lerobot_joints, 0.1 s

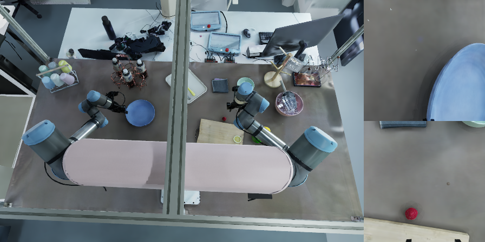R joints 52 -72 112 -99 123 48, 485 -360 179, -1 0 -100, -1 -100 0, 58. L joints -55 -105 -67 -167 -142 -71, 509 436 38, -1 -51 -86, -1 -86 51, 4. Camera -142 -28 1608, 35 2 -94, 3 -100 -1
{"right_j1.pos": 52.1, "right_j2.pos": -72.0, "right_j3.pos": 111.9, "right_j4.pos": -98.8, "right_j5.pos": 122.5, "right_j6.pos": 47.7, "right_grip.pos": 66, "left_j1.pos": -55.1, "left_j2.pos": -104.9, "left_j3.pos": -66.5, "left_j4.pos": -166.9, "left_j5.pos": -142.1, "left_j6.pos": -70.9, "left_grip.pos": 5}

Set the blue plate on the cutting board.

{"right_j1.pos": 52.1, "right_j2.pos": -72.0, "right_j3.pos": 111.9, "right_j4.pos": -98.8, "right_j5.pos": 122.5, "right_j6.pos": 47.7, "right_grip.pos": 66, "left_j1.pos": -57.0, "left_j2.pos": -104.0, "left_j3.pos": -68.9, "left_j4.pos": -167.2, "left_j5.pos": -144.3, "left_j6.pos": -71.9, "left_grip.pos": 0}
